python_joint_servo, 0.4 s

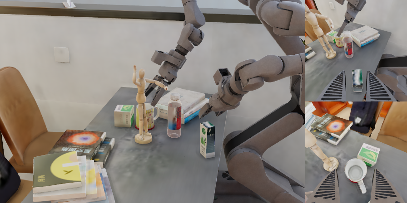R joints 71 -15 -145 -136 148 27 -43, 464 14 132, 53 20 -82, 35 -94 0, 105. L joints 134 45 -67 -134 -33 8 -65, 225 283 183, 28 -66 -70, -92 -39 0, 60. Camera 363 1788 845, 5 -92 -38, -100 -5 0
right.servo_j([1.243, -0.263, -2.530, -2.377, 2.581, 0.471, -0.754])
right.gripper.move(0.105)
left.servo_j([2.339, 0.779, -1.172, -2.334, -0.584, 0.141, -1.141])
left.gripper.move(0.060)

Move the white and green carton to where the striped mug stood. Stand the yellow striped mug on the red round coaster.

right.servo_j([1.267, -0.275, -2.525, -2.397, 2.586, 0.467, -0.758])
right.gripper.move(0.107)
left.servo_j([2.392, 0.782, -1.203, -2.330, -0.613, 0.120, -1.130])
left.gripper.move(0.061)
